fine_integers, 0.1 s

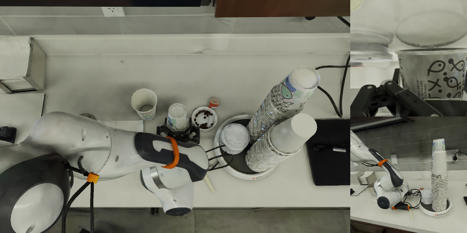R 640 -36 41, 83 38 -41, -42 91 0, 77. Camera 331 -176 953, 32 16 -93, 42 -91 -1
64041,-3625,4090,-4257,19572,2766,7705

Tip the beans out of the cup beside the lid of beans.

63697,-3864,3908,-4360,19805,2858,7655
